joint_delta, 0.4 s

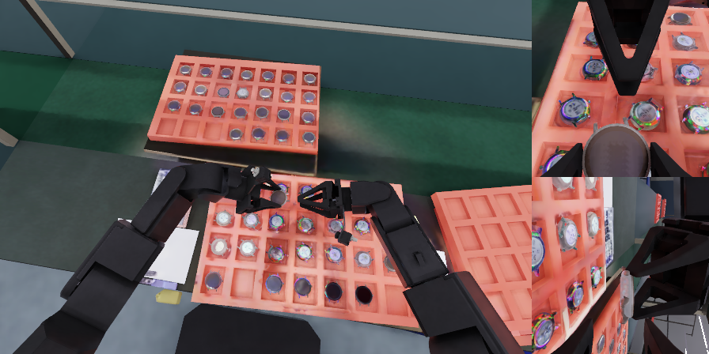R joints -40 32 50 -67 55 -3 -71, 472 -102 188, -10 96 -27, -2 27 96, 32. L joints 36 -11 -30 69 37 -59 -44, 472 -34 188, 11 -86 -50, -99 -12 0, 42. Camera 238 -44 795, 42 6 -90, 15 -99 0

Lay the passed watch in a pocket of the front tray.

R492497505506501499502501 L502500495503502500497494
